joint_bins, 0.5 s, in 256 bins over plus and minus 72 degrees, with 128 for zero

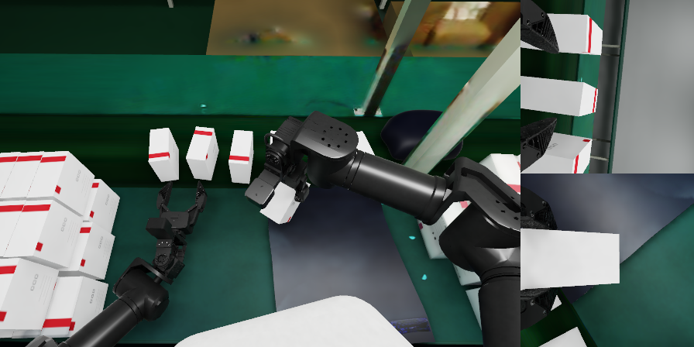R joints -80 -24 86 -87 17 7 91, 487 -54 167, 3 -7 -100, 56 82 -4, 59. L joints -9 40 -46 -84 41 -31 30, 553 250 109, 100 -2 -2, -2 -100 8, 83. Camera 152 17 856, 50 0 -87, 1 -100 0

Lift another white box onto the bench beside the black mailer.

139 148 125 164 97 99 123 133 128 128 128 128 128 128 128 231
